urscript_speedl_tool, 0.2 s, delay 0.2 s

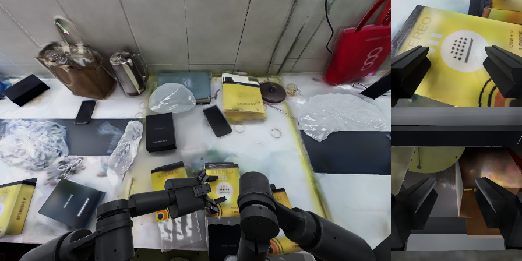R 98 564 -206, 1 82 -58, 100 0 2, 43. L 66 566 81, 71 67 21, 28 0 -96, 59. Camera 635, -2 87 49, 100 3 0

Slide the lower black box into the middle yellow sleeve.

speedl(in_tool([0.055, -0.018, 0.022, 0.00, 0.00, 0.00]), a=5) # right
rq_move(24) # right
speedl(in_tool([-0.002, 0.000, -0.001, 0.01, 0.01, -0.01]), a=5) # left
rq_move(57) # left
